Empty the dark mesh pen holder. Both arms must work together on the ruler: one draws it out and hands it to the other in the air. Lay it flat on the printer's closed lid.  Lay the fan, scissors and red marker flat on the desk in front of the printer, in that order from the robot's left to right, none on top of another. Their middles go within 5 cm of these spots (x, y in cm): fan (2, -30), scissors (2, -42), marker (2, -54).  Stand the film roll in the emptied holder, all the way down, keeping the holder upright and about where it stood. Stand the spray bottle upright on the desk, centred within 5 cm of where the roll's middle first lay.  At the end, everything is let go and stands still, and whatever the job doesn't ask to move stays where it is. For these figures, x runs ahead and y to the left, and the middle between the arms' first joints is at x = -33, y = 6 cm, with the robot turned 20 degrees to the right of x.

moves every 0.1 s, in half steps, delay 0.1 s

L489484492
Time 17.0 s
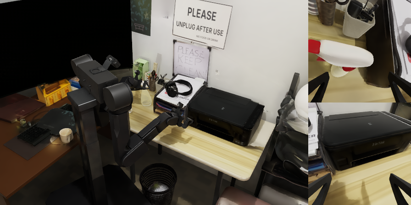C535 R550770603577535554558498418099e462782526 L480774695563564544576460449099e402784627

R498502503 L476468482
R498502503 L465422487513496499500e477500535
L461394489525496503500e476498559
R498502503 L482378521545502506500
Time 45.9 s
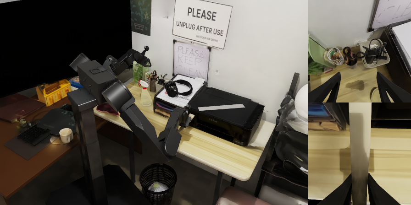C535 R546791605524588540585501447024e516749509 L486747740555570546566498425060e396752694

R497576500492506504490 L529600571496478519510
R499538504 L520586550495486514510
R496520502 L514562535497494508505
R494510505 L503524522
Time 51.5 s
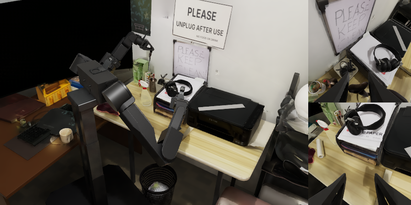C535 R534750612499553585598519490048e514743498 L496711727584554502514483402031e401737704

R449438525534478495500 L476488383501550486490
R443442530534476498500 L484490384498548486490e476502499
R433448537536474499500 L495492375499552484490e486496502
R432454539536476499500 L500504376504552488490
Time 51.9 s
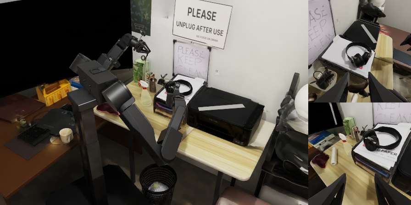C535 R523738617484531594598516512048e513746501 L490706700584543467470485406031e393738704

R430464541534476498500 L503506378497550488490
R429472542531476498500 L511508374497552488490e530500500
R431476543530478500500e481554563 L519510360496556485490e544496500
R436480543531480498500e477552568 L514508369499554487490
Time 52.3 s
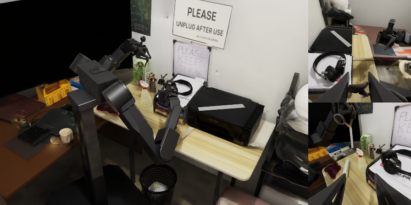C535 R510732624469510594595510530048e511754508 L490706678572535440440488421031e395739703

R448482536529482501500 L514492376496550485490
R459490529519486501500 L518494381496548485490e576492494
R475496521512492501500 L513498415498536489490e552478504
R478492516510492500500 L513500452502520497490
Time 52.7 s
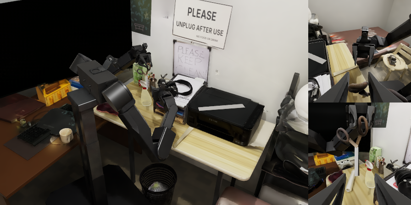C535 R498729632456492589590502544048e507762520 L491708650546527416413495451031e408739702

R493496510506496499500 L510494480500508497490
R501496506 L507494490
R503496502 L506496499
R503496502 L506494499
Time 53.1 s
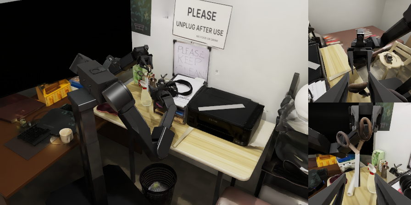C535 R496728633454489588588501547048e506764523 L492708646541527413410496456031e412738702

R503496502 L506494499
R502496501 L506496499
hold
hold
hold
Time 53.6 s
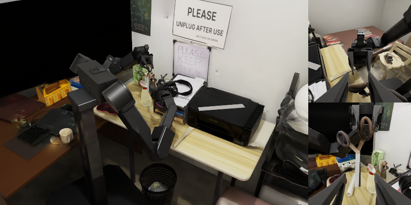C535 R496728633454489588588500547048e507764524 L493707646541527413410497456031e412737702

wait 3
R489498515503502502500
R477498528505504506500
R460496545507502510490
R450500555506502509490
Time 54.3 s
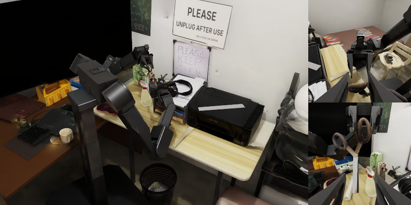C535 R494727638457486589590501544046e505767528 L493707646541527413410497456031e413737702

R456494547505500506488
R468492534502498504494
R488500513500500500490
R493500502501498498493
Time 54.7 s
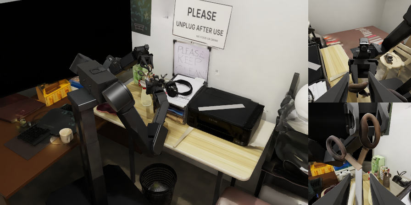C535 R488726647458482589590503543030e500771537 L493707646541527413410497456031e413737702

R500500497498500499489
R500502497498500499492
R499500494500498500488
R499500494500498500492
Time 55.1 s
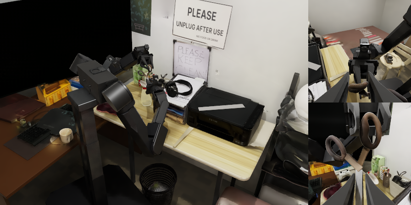C535 R487726647458482589590502543017e500771538 L493707646541527413410497456031e413737702

R501502496500500500488
R502502497500500500489
R502502497498500499490
R501502498500500500490
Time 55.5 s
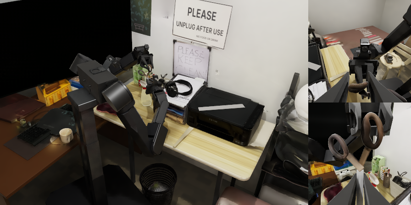C535 R487726647457482589590502544010e500771538 L493707646541527413410497456031e413737702

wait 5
L499500502499500502530
L499500502499500502530
L499500502500500500526
L497500500500500500507e488480513
R513504479 L489494522e473468523
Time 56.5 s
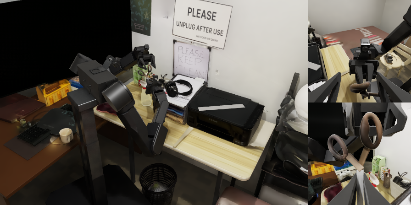C535 R487726647457482588590502544010e500771537 L493707645541526412410496457059e412737702

R522508459497502500491 L478494546
R563524432484508501491 L478496593499480504500
R587530415477512501491 L477506619497466508500
R608530413471516499491 L480526629495452514500e388484517
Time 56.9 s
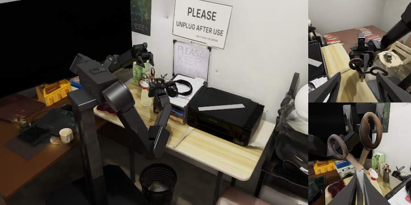C535 R494729638459486590590507543010e502768528 L489706655544528415412496453059e405732706

R611530420468518504491 L487546619491446518500e389494505
R616534424466518502491 L487556609496446519500
R620540424463518503491 L485548608497446518500
R627542425462520504491 L482544606498448516500
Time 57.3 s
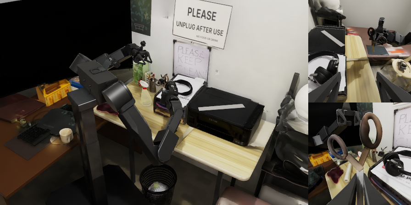C535 R514735622467505594593517531010e509755508 L488714678569531435437483425059e386731707

R627536425465522504491 L483544601499448514500
R631532423464522501491 L485550595498448516500
R630532422465520504491 L482552591498450516500e452508484
R627544425462522504491 L483554587499450514500e462514484
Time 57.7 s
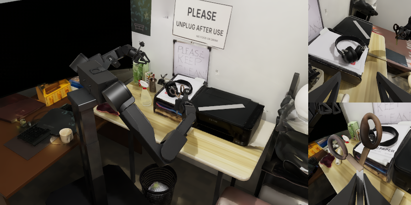C535 R537742607478528593595526515010e514741496 L487724700584540464473475407059e374730706

R621560427456524505491 L487554582498448513500
R598584438451526509491e512476497 L487558575498450516500
R588596448451528509491e511492508 L487558575499452514500
R560612465452526507491 L489562572499452514500
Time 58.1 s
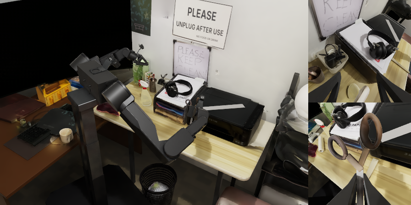C535 R558756594490556582594531490010e517733493 L485735718587550497513471405059e371733703

R545620476450526508491 L493570567498450516500
R525626489453522510491 L498574560497452515500
R519628501456520510491 L505580554495454514500
R513626502466516510491 L510588567494452515500
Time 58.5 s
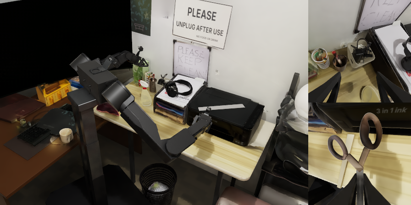C535 R567777587500580560589527464010e519734497 L483745733577558525547474416059e372735702

R508618503477510508491 L517590575495454514500e575540488
R508592499486508505491 L532586571498466509500e579538486
R504564501495504504491e494528525 L541594560496478505500
R504530501 L528574550500486507496
